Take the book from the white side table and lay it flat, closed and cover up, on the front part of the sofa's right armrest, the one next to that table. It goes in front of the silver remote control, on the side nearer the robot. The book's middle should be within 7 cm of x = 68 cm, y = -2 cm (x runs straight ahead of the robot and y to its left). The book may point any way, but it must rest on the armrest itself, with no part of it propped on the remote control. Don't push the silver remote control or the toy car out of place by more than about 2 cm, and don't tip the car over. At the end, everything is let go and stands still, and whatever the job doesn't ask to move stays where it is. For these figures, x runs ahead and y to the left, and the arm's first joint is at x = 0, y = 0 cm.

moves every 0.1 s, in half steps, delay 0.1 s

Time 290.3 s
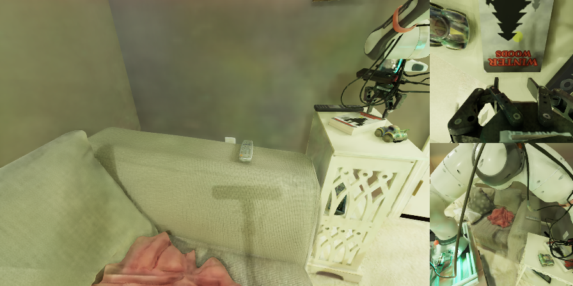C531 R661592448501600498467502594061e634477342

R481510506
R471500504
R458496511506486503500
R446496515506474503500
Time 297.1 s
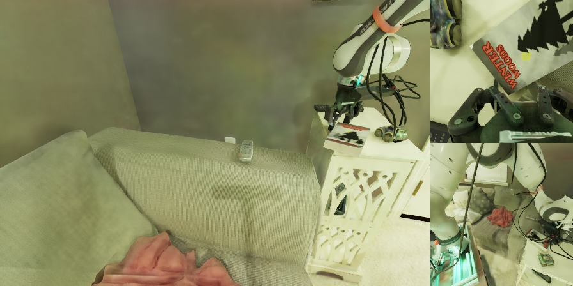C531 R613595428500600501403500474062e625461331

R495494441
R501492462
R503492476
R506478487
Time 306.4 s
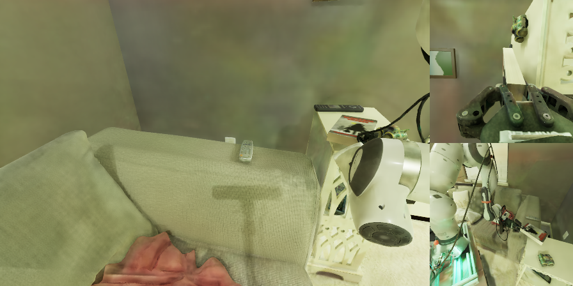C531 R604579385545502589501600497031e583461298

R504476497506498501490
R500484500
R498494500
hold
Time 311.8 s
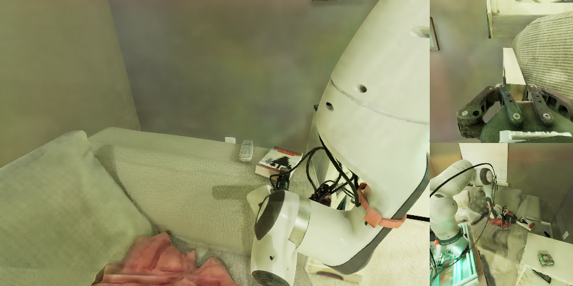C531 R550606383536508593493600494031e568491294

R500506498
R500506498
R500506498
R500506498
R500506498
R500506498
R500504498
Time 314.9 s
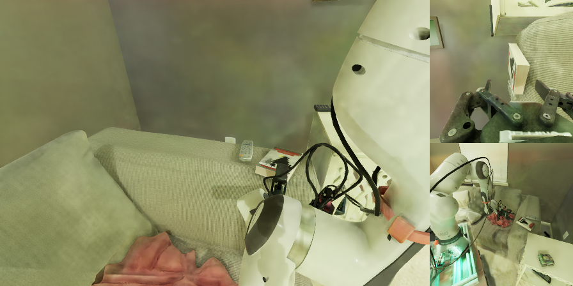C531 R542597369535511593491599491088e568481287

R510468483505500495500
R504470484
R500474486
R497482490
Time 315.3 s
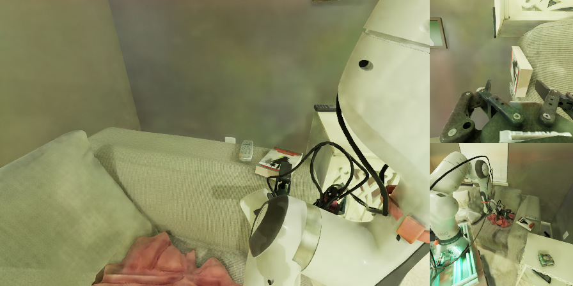C531 R544595368535509593493600492088e568480287

R499492494
hold
R500504502
R499506504
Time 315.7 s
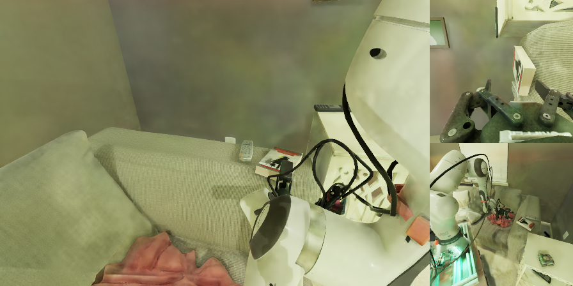C531 R544592366535509593494600493088e569478286

R499506504
R499506504
R499504504
R499506504
R499506504
R499504504
R499504504
R498504504
R498504502
R496504501
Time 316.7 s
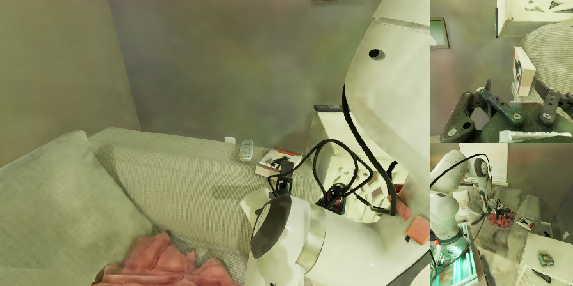C531 R544593366535509593494600493088e569478286

R496502501
hold
hold
hold
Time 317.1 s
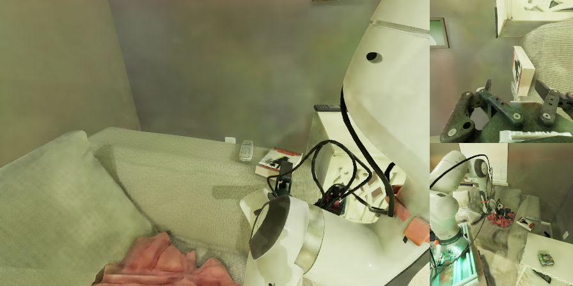C531 R544593366535509593494600493088e569479286

hold
hold
hold
hold
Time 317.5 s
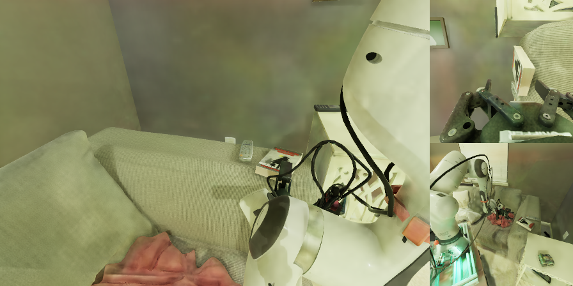C531 R543593366535509593494600493088e569479286

hold
hold
hold
hold
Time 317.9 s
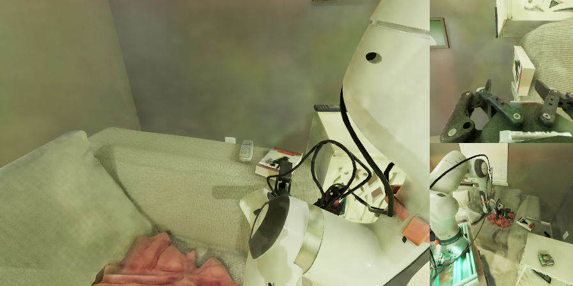C531 R544593367535509593494600493088e569479286

hold
hold
hold
hold
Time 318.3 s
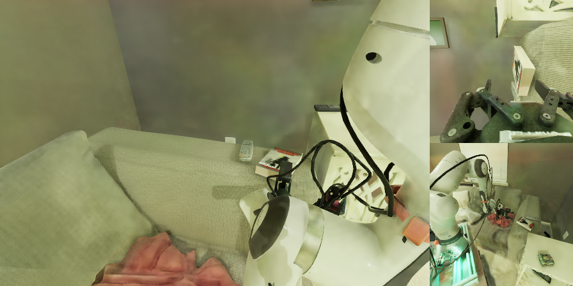C531 R544593367535509593494600493088e569479286

done
